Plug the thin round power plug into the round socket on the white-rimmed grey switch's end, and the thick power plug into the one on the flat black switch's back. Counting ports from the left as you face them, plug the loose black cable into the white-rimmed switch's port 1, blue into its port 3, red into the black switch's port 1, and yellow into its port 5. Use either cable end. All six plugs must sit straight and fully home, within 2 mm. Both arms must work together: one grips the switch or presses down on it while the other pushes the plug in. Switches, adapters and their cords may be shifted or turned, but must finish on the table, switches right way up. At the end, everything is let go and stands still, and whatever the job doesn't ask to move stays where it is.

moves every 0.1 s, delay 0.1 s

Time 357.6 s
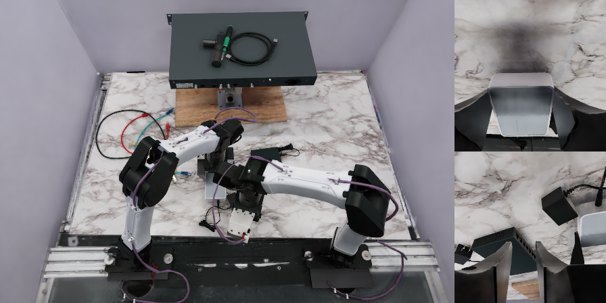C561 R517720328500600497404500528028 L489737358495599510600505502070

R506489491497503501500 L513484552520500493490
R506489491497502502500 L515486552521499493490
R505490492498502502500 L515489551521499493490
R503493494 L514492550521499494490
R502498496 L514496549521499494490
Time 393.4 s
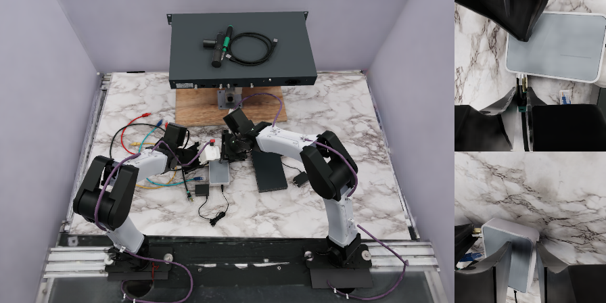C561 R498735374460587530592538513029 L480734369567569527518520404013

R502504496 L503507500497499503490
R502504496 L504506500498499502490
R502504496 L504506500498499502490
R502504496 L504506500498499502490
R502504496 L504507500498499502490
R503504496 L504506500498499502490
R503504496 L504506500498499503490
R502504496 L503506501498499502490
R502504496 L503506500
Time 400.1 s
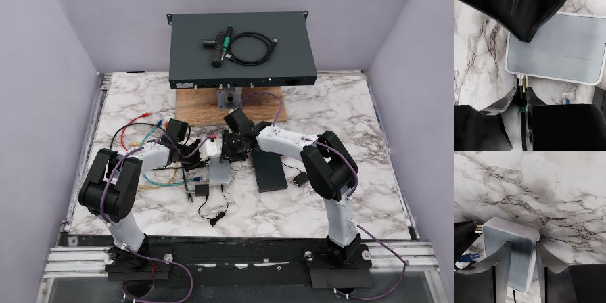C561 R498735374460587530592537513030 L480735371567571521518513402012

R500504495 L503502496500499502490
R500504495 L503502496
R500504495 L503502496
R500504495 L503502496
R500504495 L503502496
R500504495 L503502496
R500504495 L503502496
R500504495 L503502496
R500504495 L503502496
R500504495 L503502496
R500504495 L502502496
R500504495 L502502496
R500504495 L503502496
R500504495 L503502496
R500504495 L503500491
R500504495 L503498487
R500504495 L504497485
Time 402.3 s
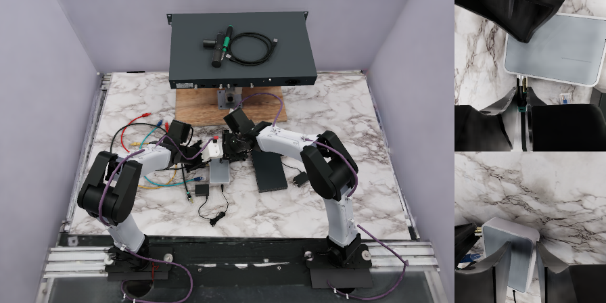C561 R498735374461587530592537513030 L481735370565573524519515403012

R500504495 L506498484501518487490
R500504495 L503500488500518487490
R500504496 L502501490498515487490
R501504496 L501502493498512489490
R500504496 L501502493497508492490
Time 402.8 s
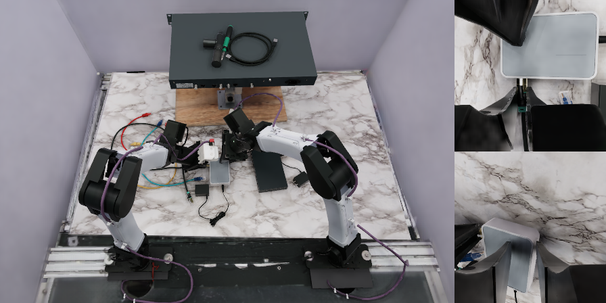C561 R498735374460587529592538513030 L482735369575564514505516401012

R500504496 L501502493497505495490
R500504496 L500501493497503497490
R501504497 L497501494497502499490
R501504497 L497501494497502499490
R501504497 L497501494497502499490
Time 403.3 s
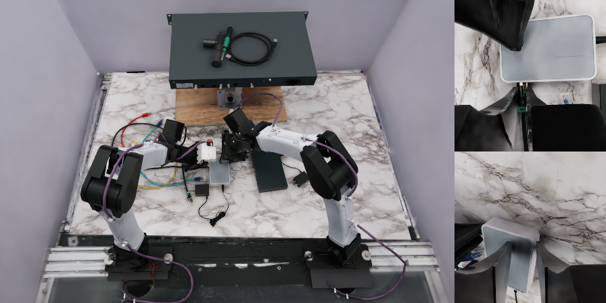C561 R498735373460587529592538513030 L483735369577562512502516401012

R501504497 L497501494497501499490
R501504497 L497501493497500499490
R501504497 L497501493496500499490
R501504497 L497501494496500500490
R501504497 L498501494497500500490
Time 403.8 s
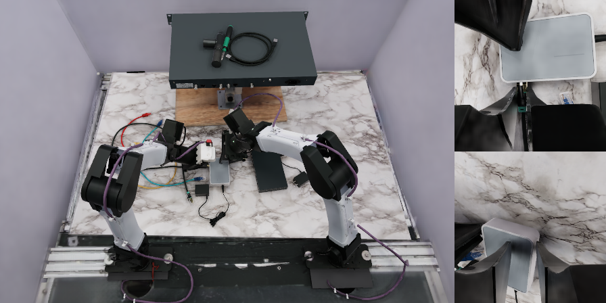C561 R498735373460587528591538513030 L482735369578561511501516401012

R501504498 L499501495
R502504499 L499501497
R502504499 L499501497
R502504500 L499501498
R502504500 L499501498
R502504500 L499501498
R502503500 L499501498
R502504500 L499501498
R502504500 L499501498
R502504500 L499501498
R502504500 L499501498
R502504500 L499501498
R502504499 L500500499498496500490
R501505498499500499500 L502499501496493499490
R501505497 L503498501496493499490
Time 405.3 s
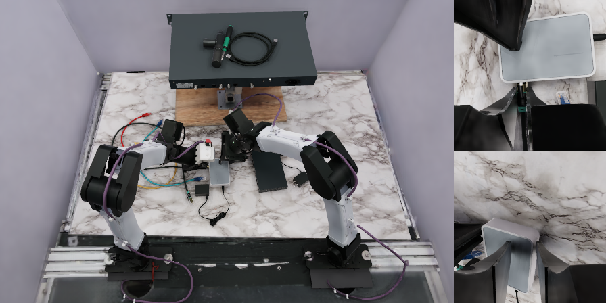C561 R498735372459587528591538513030 L482735368578561510503513401012

R500506497 L504498501497493499490
R498505497499500500500 L506497502500496499490
R496504497499499501500 L507496502502498499490
R494503497 L509495503503499499490
R492502497500499503500 L510495504504500498490
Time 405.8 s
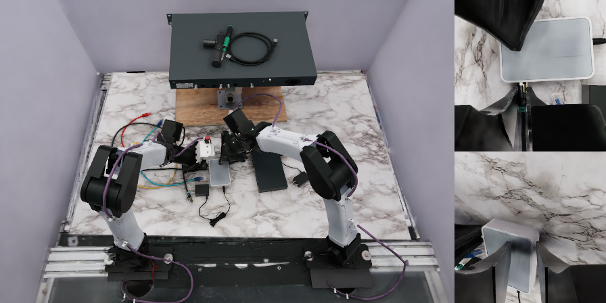C561 R498735372459587527591539514030 L482735367578561510508507401012

R490501498500499503500 L511495504505501498490
R489501498500499503500 L512494504506502498490
R489501498500499503500 L512494504506502498490
R490501498500499503500 L512494504506502498490
R490501498500499503500 L512494504506502498490
R490501498500499503500 L512494504506502498490
R490501498500499503500 L512494504506502498490
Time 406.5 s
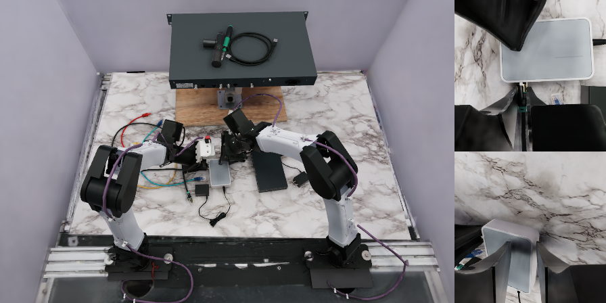C561 R498735372459587527591539514030 L482735367578561511509506401012

R490501498500499503500 L512494504506502498490
R490501498500499503500 L512494504505502498490
R489501498500499503500 L512494504505503498490
R490501498500499503500 L512494504505503497490
R489501498500499503500 L512494504505503497490
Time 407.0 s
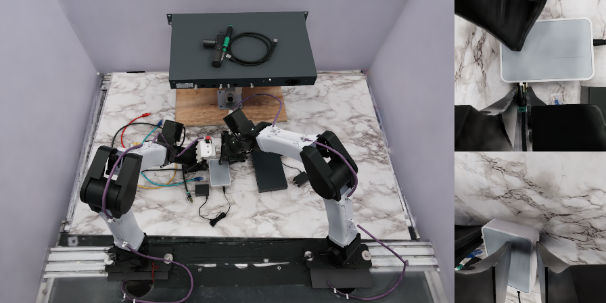C561 R498735372459587527591539514030 L482735367578562511510506401012

R489501498500499503500 L512494504505503497490
R489501498500499503500 L512494504505503497490
R490501498500499503500 L512494504505503497490
R490501498500499503500 L512494504505503497490
R490501498500499503500 L512494504505503497490
R498501499500499502500 L503498501502501499490
R506501501500500500500 L494502498499500501490
R508501501 L492502498
R511500501 L489502499500499501490
R510499500 L490502500500499500514
R510498501 L491502500500499500511
R512498499499501497500 L492503496498499501510
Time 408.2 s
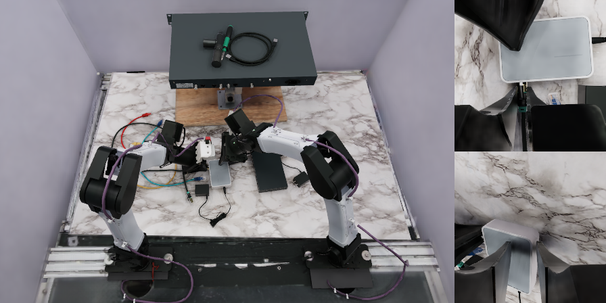C561 R498735372456586526590541515030 L483734366580560509507505400023

R514498496497501495500 L488508495497498505500
R513486497498501496500 L484503499497495507500
R513475499499501496500 L482494503498494509500
R510464502501501498500 L478486508501490511500
R506453506504501500500 L476481512504487514500
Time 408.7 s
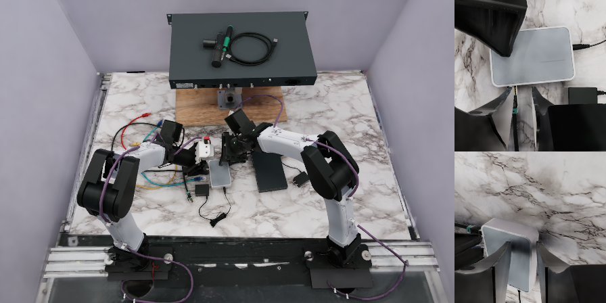C561 R499735369459589522591538514030 L483729362581558506507502400023

R505459501507501502500 L474490503504483519500
R502465497509500503500 L472503493502480523500
R500471495510499505500 L472514485501480524500
R498475494509498505500 L471524479498480524500
R495474503510499506500 L471526487498482521500
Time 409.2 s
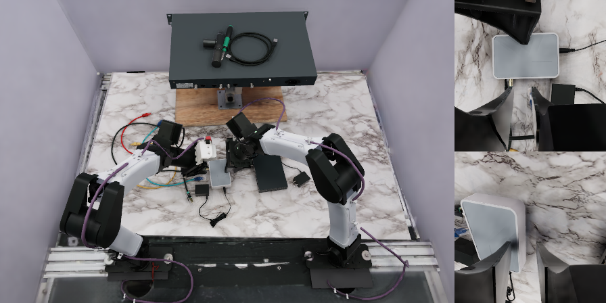C561 R503735363463591520593535515030 L482723356574566516514507401023

R494474509509501506500 L473523495499484519500
R494474512509501505500 L475520504501486516500
R494474512508501505500 L476518508501488514500
R494474512508501505500 L477516510501489513500
R494474512508501505500 L477515511502490512500
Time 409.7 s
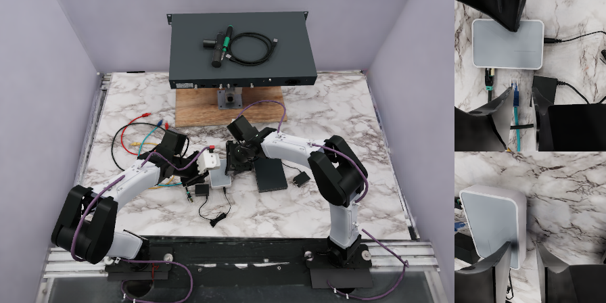C561 R503735362462590520592535516030 L481724352568571518519506402023

R494474512508501505500 L478515511502490511500
R494476511507501505500 L479515511502491511500
R494482510505501504500 L480513511502492510500
R495490507503500503500 L484510510502493509500
R496497506 L486509509502494507500
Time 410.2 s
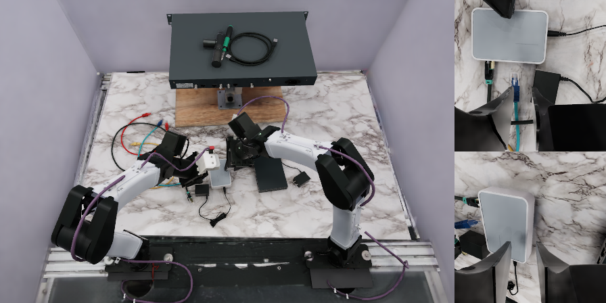C561 R503729364460588526591537517030 L478726353564574521522508403023

R496498505 L489508507501495506500
R496498505 L492506505501497504500
R497499504 L495503504501498502500
R498500503 L499500503
R500503501 L500499502
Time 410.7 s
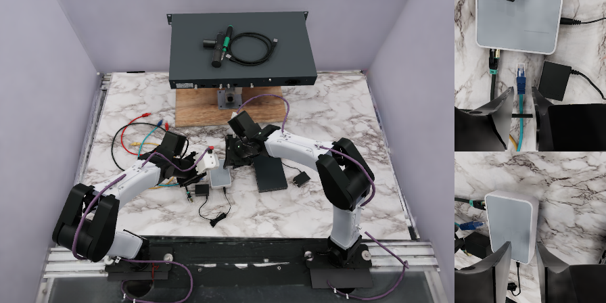C561 R501728365458587527591538518030 L475729354559577524526510404023

R501504499 L502498501
R500504499 L502498501
R500504499 L502499500
R500504499 L502499500
R501504499
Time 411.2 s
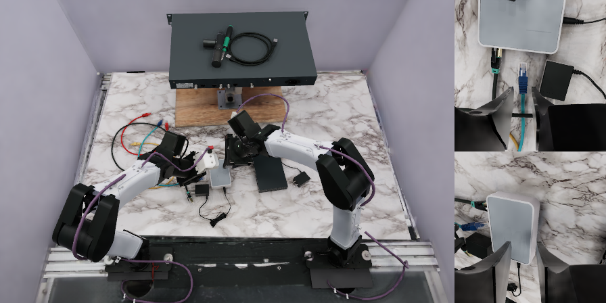C561 R501728365458587527591538518030 L475728355559577525526511404023

R501502499
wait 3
L505505503500500501500
L508512506500500502500
L509515506
L509516506
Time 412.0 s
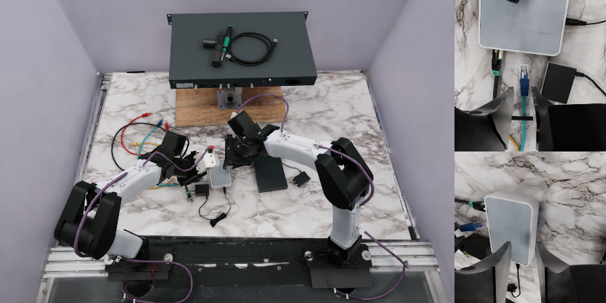C561 R501729365459587527591538518030 L476731355558578524526510404023

L507512504501499502500
L506513502501499503500
L503510500
L502507500
L500503501
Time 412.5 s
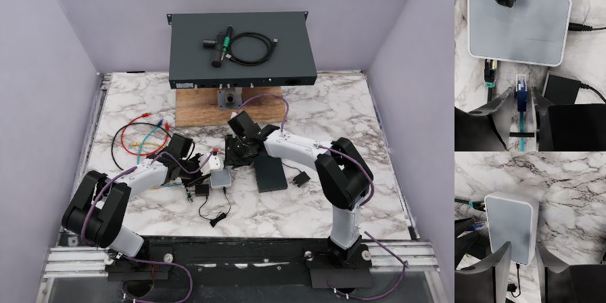C561 R501729365459587527591538518030 L478735356558578523526510404023

L500502501
hold
L500502500
L500502500
hold
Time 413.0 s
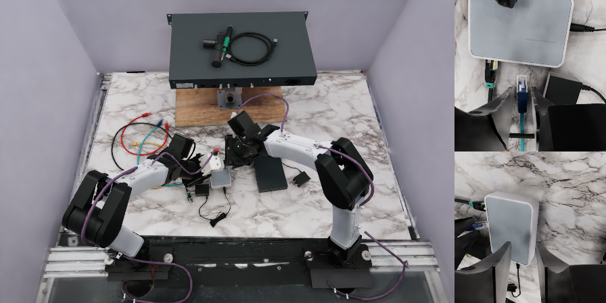C561 R501729365459587527591538518030 L478735356557579524526511404023

hold
hold
hold
hold
L501499500500501499477
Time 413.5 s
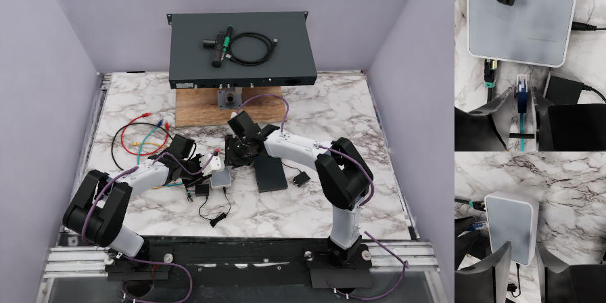C561 R501729365459587527591538518030 L478736356556579524527511404023

L501499500500501499477
L501499500500500499486
L500499500500500499488
L500499500500501499488
L500499500500501499488
hold
L502499499
L502499499
L502499499
R497505500501500501500 L507490502501502493490
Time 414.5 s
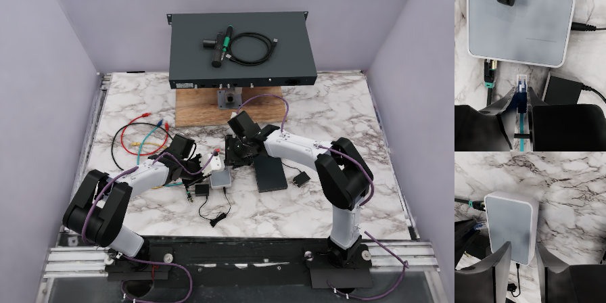C561 R501729365459587527591538518030 L478736356556579524526511404013

R494509501 L512481504502504487490
R493513500 L507483506502502481490
R493518499501499501500 L500485509502499477490
R494519498500499500500 L492492509502496478490
R495518496 L491495509501495480490
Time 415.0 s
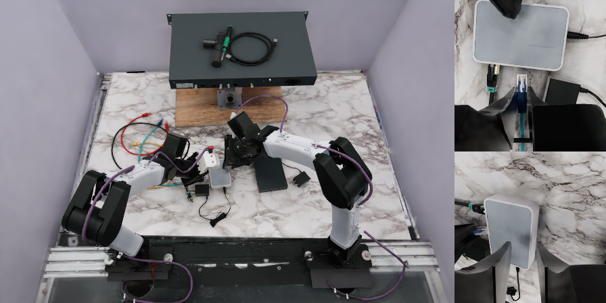C561 R501731365458587527591538518030 L478734357569568523528505404013

R495514496500499499500 L499498506500497486490
R497512496 L505502503499499491490
R499513496499499498500 L507504500498500495490
R500514496 L504504498498500497490
R501514496499500497500 L502501498
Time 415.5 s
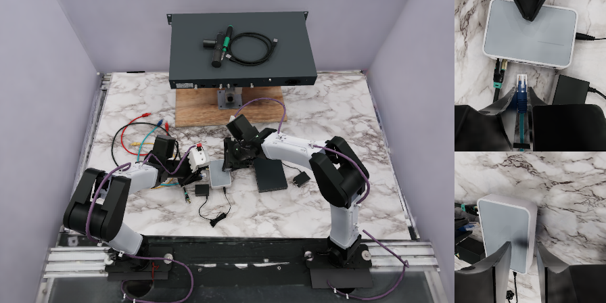C561 R501733364459587526591537518030 L477735358575561526531502405013

R502514495499500497500 L502500498
R501511496 L502500498
R501511495 L502501498
R501510496 L501501498
R501510496 L501501498
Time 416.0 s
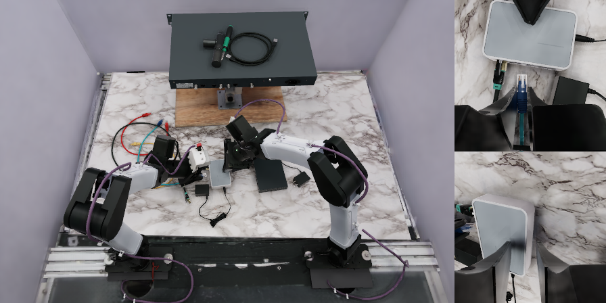C561 R501734364460588525591537518030 L478735358576560526531501405013

R501510496 L500501498
R501510496
R500509496
R500507497
R501507497
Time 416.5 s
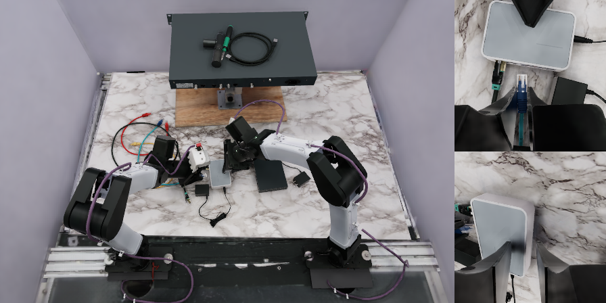C561 R500735364459588526591537519030 L478735358576559525531501405013

R503507498
R504507498
R504507498
R504506498
R504506498
R504506498
R504506498
R504506498
R504506498 L500501498496499498490
R504506498 L501501497493499496490
R504506498 L501501497490498495490
R504506498 L500500499490498494490
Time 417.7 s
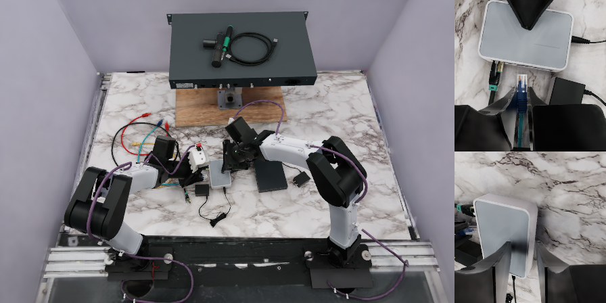C561 R500735364459587526591537519030 L479736357578559523531496405013

R504506498 L499498502490497495490
R504506498 L498496505490497495490
R504506498 L498496507491497496490
R504506498 L497496508492497496490
R504506498 L498497506494497497490
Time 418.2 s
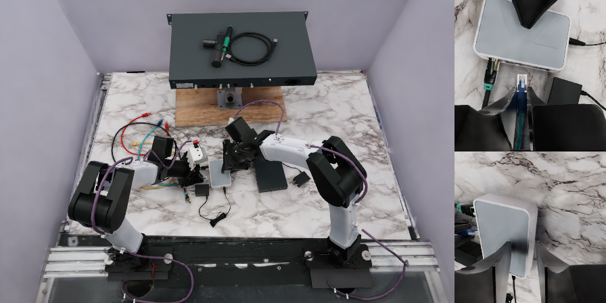C561 R500735364459587526591537519030 L478736357580556519532485407013

R504506498 L498496505496498498490
R502505498499500499500 L502496506497498499490
R500504497 L505496507498498500490
R500504498 L508496507
R500504498 L509495507
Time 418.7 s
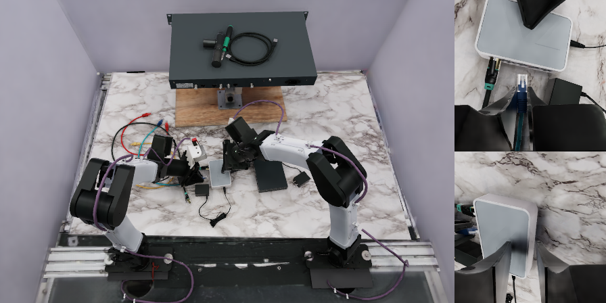C561 R500735364459587526591537519030 L479737357581556518534480408013

R500504498 L509494508
R500504498 L508493510502499500490
R500504498 L506493512503499500490
R500504498 L505493513504499500490
R500504498 L504493513504499500490
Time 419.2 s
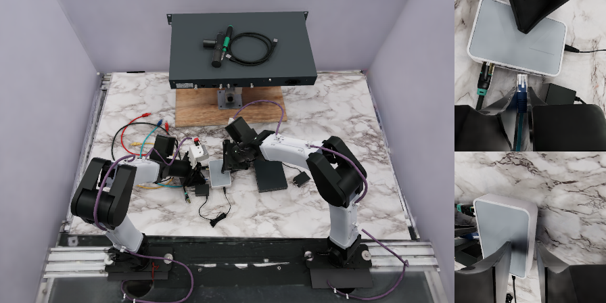C561 R500735364459587526591537519030 L480737356581556516534478408013

R500504498 L504493512504499500490
R500504498 L504493512504499500490
R500504498 L504494512504500500490
R500504498 L503494511504500501490
R500504498 L502495509503500501490
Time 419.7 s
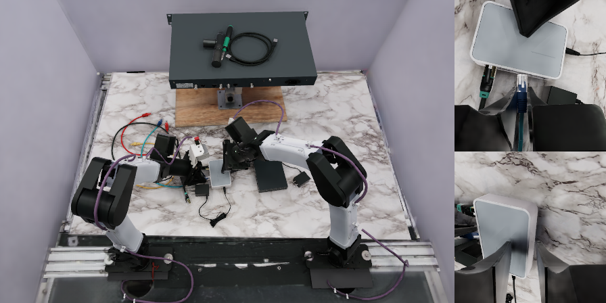C561 R500735364459587526591537519030 L481736357581556517534478409013

R500504498 L502495508504500500490
R500504497 L502496507503500500490
R500504497 L502496507504500500490
R500504497 L502496507504500500490
R500504497 L502496506504500500490
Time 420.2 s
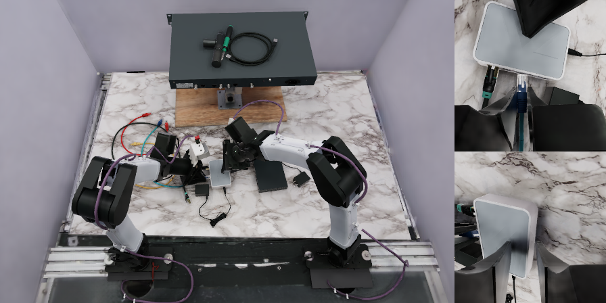C561 R500735364459587526591537519030 L481736358581556517534478409013

R500504497 L502496506503500499490
R500504497 L502495505503500499490
R500504497 L502496504503501499490
R500504497 L502497502
R500504497 L502497501
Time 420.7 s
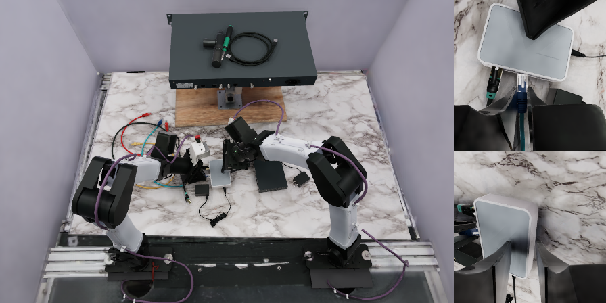C561 R500735364459587526591537519030 L481736359580557519535480408013

R500504497 L502497501
R500504497 L502497501
R500504497 L502497501
R500504497 L502497501
R500504497 L502497501
R500504497 L502497501
R500504497 L502497501
R500504497 L502497501
R500504497 L501498501
R500504497 L501498500
R500504497 L503494499510501501490
R500504497 L505491498520502504490
R500504496 L505490497519502504490
R500504496 L501494493514501504490
R501504496 L498495495506500501490
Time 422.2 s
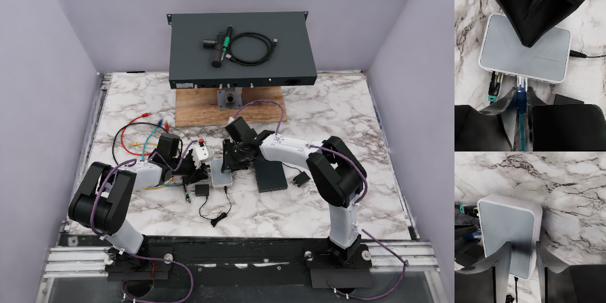C561 R500735364459587527591537519030 L483734359579556525533496406013

R500504496 L498496495503500500490
R501504496 L500496493504507495490
R501504495 L501495491506514491490
R500504495 L500497492505516489490
R501504496 L501499492503517487490
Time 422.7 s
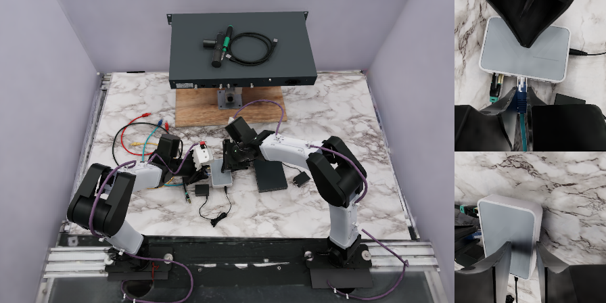C561 R500735364459587527591537519030 L483734359581554522526501403012

R501504496 L500501495500514488490
R501504496 L498502497498511490490
R501504495 L498501497498507493490
R501504495 L498501496497504496490
R501504495 L498501496498502498490
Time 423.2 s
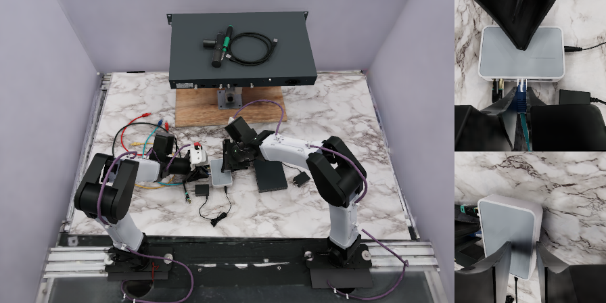C561 R500735364459587527591537519030 L483734360588545514515500401012

R500504495 L497501496497501499490
R500504495 L497501497497501499490
R500504495 L497501497497500499490
R500504495 L496501497497500499490
R501504495 L497501496497500499490
